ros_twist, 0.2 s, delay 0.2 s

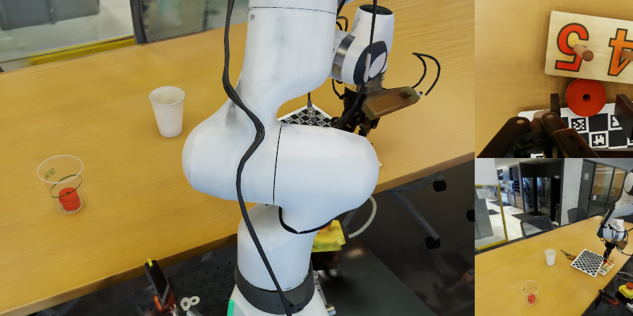R 321 -433 35, 0 0 -100, -4 100 0, 52. Camera -465 319 832, 69 -38 -62, -49 -87 -1

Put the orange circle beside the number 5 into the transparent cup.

twist: {linear: {x: 0.000, y: 0.002, z: -0.027}, angular: {x: 0.00, y: 0.00, z: 0.00}}
gripper: {position: 0.052}
